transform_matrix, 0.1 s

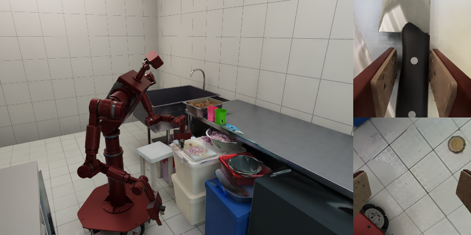R 429 -398 -139, 33 2 -94, 0 -100 -3, 74. L 488 287 31, -7 37 -93, 98 18 0, 24. Base. Head 32 58. Camera 650 -1480 908, -11 93 -34, 99 12 0
right matrix: 0.944 -0.004 0.330 0.429 -0.012 -1.000 0.024 -0.398 0.330 -0.026 -0.944 -0.139; gripper: 0.074
left matrix: -0.166 0.984 -0.067 0.488 0.912 0.179 0.368 0.287 0.374 0.000 -0.927 0.031; gripper: 0.024
base: 0.000 0.000 0.000
head: 0.556 1.011

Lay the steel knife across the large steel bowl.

right matrix: 0.944 -0.004 0.330 0.429 -0.013 -1.000 0.023 -0.398 0.329 -0.026 -0.944 -0.139
left matrix: -0.169 0.983 -0.068 0.488 0.911 0.182 0.371 0.288 0.377 0.001 -0.926 0.037; gripper: 0.000
head: 0.555 1.011
